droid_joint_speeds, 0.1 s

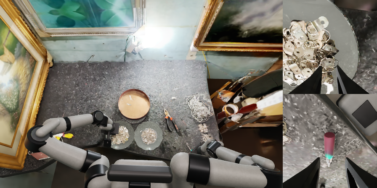R joints -63 90 -107 -116 -134 -24 7, 184 -314 43, 13 14 -98, -68 73 2, 37. L joints 46 132 48 -141 -23 -29 -46, 284 193 40, 0 1 -100, 3 100 1, 21. Camera -48 -11 1160, 48 3 -88, 5 -100 0

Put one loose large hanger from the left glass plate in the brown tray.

[-0.02, -0.11, -0.07, 0.13, 0.00, 0.01, 0.09, 0.57, -0.01, 0.06, 0.01, 0.03, 0.01, -0.04, 0.05, 0.76]
